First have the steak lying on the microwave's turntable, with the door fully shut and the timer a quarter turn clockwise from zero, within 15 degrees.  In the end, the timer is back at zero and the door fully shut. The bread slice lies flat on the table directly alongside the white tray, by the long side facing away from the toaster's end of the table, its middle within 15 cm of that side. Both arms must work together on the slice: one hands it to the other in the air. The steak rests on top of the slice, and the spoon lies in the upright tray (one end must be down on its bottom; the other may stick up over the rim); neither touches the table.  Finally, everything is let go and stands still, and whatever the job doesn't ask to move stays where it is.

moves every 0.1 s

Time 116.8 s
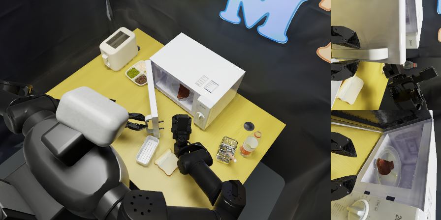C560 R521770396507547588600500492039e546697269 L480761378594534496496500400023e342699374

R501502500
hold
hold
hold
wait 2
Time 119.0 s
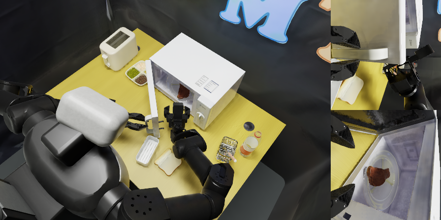C560 R515774413504548588600500496077e540701284 L480761378594534496496500400023e342699374

R501499513
R501497516
R501498516
R502498511
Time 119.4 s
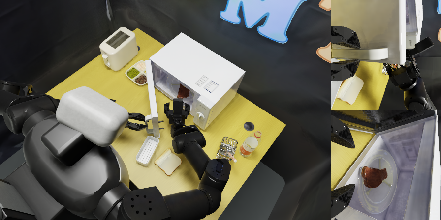C560 R516774419504548588600500496077e537702289 L480761378594534496496500400023e342699374

R502498511500501500500
R502499513500502500500
R501497516
R502498515500502499500
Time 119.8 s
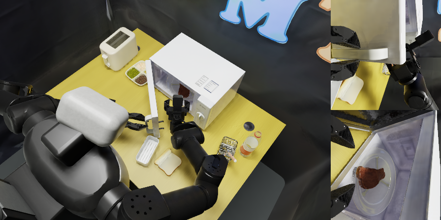C560 R516774424505548587600500494077e535702293 L480761378594534496496500400023e342699374

R502498511
R503499511500502500500
R506500512500503500500
R506499514500504500500
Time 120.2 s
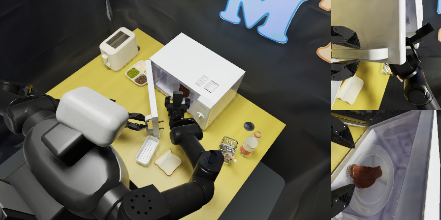C560 R517774428508548587600500491077e532702296 L480761378594534496496500400023e342699374

R505501514500504500500
R503501509
R505501508500503500500
R509501509500504500500
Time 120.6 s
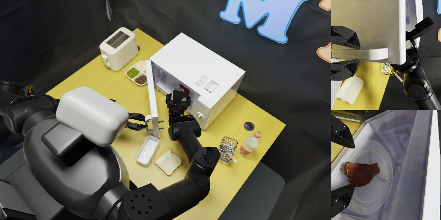C560 R519775432512548587599500486077e529703300 L480761378594534496496500400023e342699374

R509501510500504500500
R509501509500504500500
R507501508
R506502507500502500500
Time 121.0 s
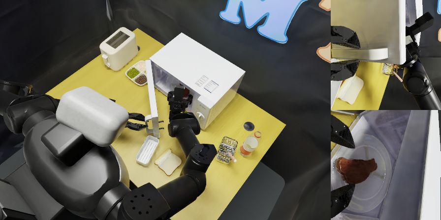C560 R523775436517549586598500481077e525703304 L480761378594534496496500400023e342699374

R507504506
R505504505501502500500
R505504504
R503504504500502500500
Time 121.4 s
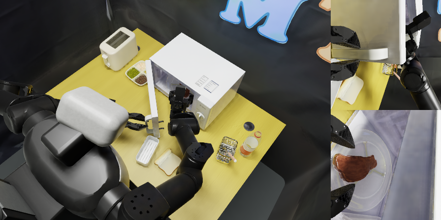C560 R525777438519548585598500478077e522704306 L480761378594534496496500400023e342699374

R504502504
R503501503
R503503502
R501503502
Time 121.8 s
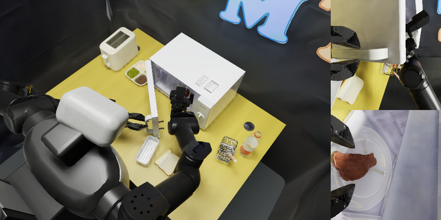C560 R526778439520548585597500477077e520705308 L480761378594534496496500400023e342699374

R501503502
R501503502
R501503502500501499500
R501503502
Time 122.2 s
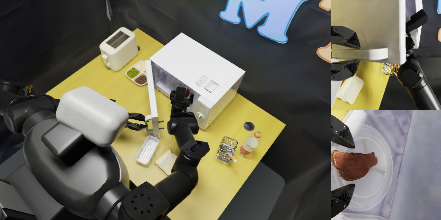C560 R526780440521548585597500477077e518705309 L480761378594534496496500400023e342699374

R501503502
R502504502
R500502501
R500502501
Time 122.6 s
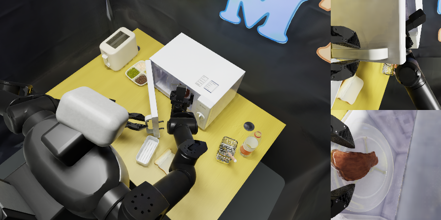C560 R527781440521548585597500476077e516706310 L480761378594534496496500400023e342699374

R500503501
R500504501
R500503501
hold
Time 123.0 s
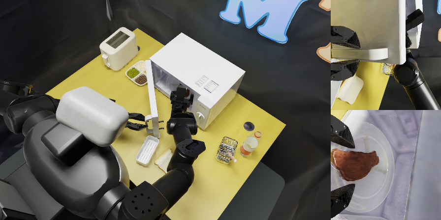C560 R527782441521549585597500476077e514706311 L480761378594534496496500400023e342699374

hold
hold
hold
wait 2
R499500500500500500460
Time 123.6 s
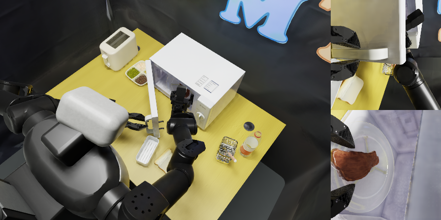C560 R527782441521548585597500476077e514706311 L480761378594534496496500400023e342699374

R499500500500500500460
R500500500500500500460
R500500500500500500460
R500500500500500500460
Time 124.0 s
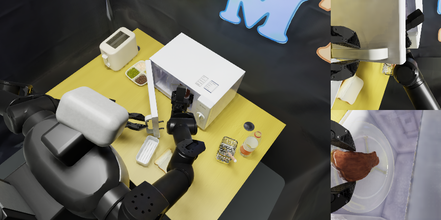C560 R527782441521548585597500476066e514706310 L480761378594534496496500400023e342699374

R500500500500500500460
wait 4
R497491495
R494483489500498500490
R493483489501497501490
